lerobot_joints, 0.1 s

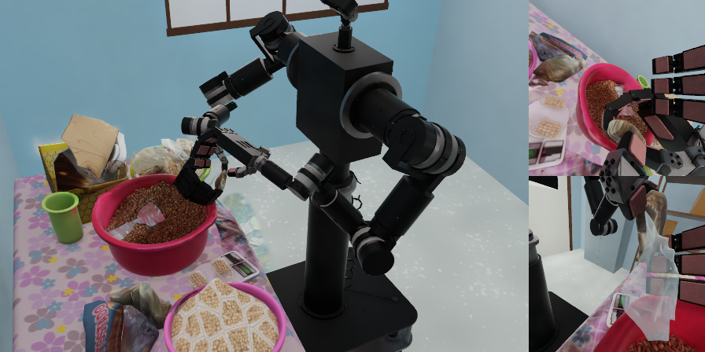R joints 145 -71 -146 -83 56 17 58, 489 4 308, -15 88 45, 45 47 -76, 49, tips -28 90 163, -21 152 178, -30 161 143, -32 181 117. L joints 58 95 108 109 114 49 64, 500 29 369, -16 -81 -57, -92 34 -22, 64, tips -25 -97 159, -19 -163 174, -25 -186 150, -25 -203 121. Torso joints 54. Base. Camera 1003 1443 1367, -35 -75 -56, -91 42 0
{"right_j1.pos": 145.1, "right_j2.pos": -71.0, "right_j3.pos": -145.7, "right_j4.pos": -83.2, "right_j5.pos": 55.9, "right_j6.pos": 16.7, "right_j7.pos": 57.8, "right_grip.pos": 42, "right_thumb_x.pos": -27.9, "right_thumb_y.pos": 90.1, "right_thumb_z.pos": 162.7, "right_index_x.pos": -20.8, "right_index_y.pos": 152.3, "right_index_z.pos": 178.3, "right_middle_x.pos": -30.2, "right_middle_y.pos": 161.4, "right_middle_z.pos": 142.9, "right_ring_x.pos": -32.4, "right_ring_y.pos": 180.7, "right_ring_z.pos": 116.8, "left_j1.pos": 58.1, "left_j2.pos": 94.5, "left_j3.pos": 108.2, "left_j4.pos": 108.8, "left_j5.pos": 114.1, "left_j6.pos": 48.7, "left_j7.pos": 64.0, "left_grip.pos": 52, "left_thumb_x.pos": -25.2, "left_thumb_y.pos": -96.8, "left_thumb_z.pos": 158.9, "left_index_x.pos": -19.4, "left_index_y.pos": -163.3, "left_index_z.pos": 174.5, "left_middle_x.pos": -24.8, "left_middle_y.pos": -185.9, "left_middle_z.pos": 150.4, "left_ring_x.pos": -24.8, "left_ring_y.pos": -203.1, "left_ring_z.pos": 121.2, "t1.pos": 53.8, "forward.pos": 0.0, "left.pos": 0.0, "turn_left.pos": 0.0}

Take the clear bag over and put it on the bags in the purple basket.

{"right_j1.pos": 145.1, "right_j2.pos": -71.0, "right_j3.pos": -145.7, "right_j4.pos": -83.2, "right_j5.pos": 55.9, "right_j6.pos": 16.7, "right_j7.pos": 57.8, "right_grip.pos": 41, "right_thumb_x.pos": -28.1, "right_thumb_y.pos": 90.4, "right_thumb_z.pos": 162.0, "right_index_x.pos": -20.0, "right_index_y.pos": 152.8, "right_index_z.pos": 178.7, "right_middle_x.pos": -29.9, "right_middle_y.pos": 161.5, "right_middle_z.pos": 143.0, "right_ring_x.pos": -32.3, "right_ring_y.pos": 180.8, "right_ring_z.pos": 116.8, "left_j1.pos": 59.1, "left_j2.pos": 94.2, "left_j3.pos": 109.4, "left_j4.pos": 107.2, "left_j5.pos": 112.6, "left_j6.pos": 46.6, "left_j7.pos": 67.0, "left_grip.pos": 47, "left_thumb_x.pos": -24.6, "left_thumb_y.pos": -96.9, "left_thumb_z.pos": 159.1, "left_index_x.pos": -23.2, "left_index_y.pos": -156.9, "left_index_z.pos": 169.5, "left_middle_x.pos": -29.0, "left_middle_y.pos": -179.4, "left_middle_z.pos": 145.8, "left_ring_x.pos": -28.5, "left_ring_y.pos": -197.0, "left_ring_z.pos": 117.3, "t1.pos": 53.8, "forward.pos": 0.0, "left.pos": 0.0, "turn_left.pos": 0.0}
